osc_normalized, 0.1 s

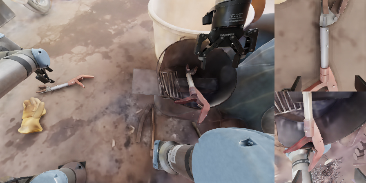R 270 -306 479, -62 -4 -78, -25 -94 25, 87. L 559 421 125, 6 -21 -98, 97 25 0, 88. Camera 77 0 752, 45 -12 -88, -15 -99 6

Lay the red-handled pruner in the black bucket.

done
